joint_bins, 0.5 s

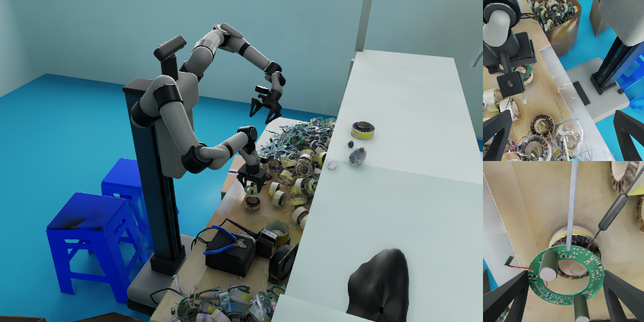R joints -46 24 -75 -113 23 85 -23, 318 -1 89, -1 0 -100, 99 -15 -1, 64. L joints -55 94 -63 -117 38 -27 -82, 277 201 305, -32 -69 -65, -91 42 -1, 89. Camera 726 -1209 1097, -29 77 -57, 94 35 0

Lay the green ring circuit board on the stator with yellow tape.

123 128 125 133 145 122 141 165 128 128 128 128 128 128 128 252
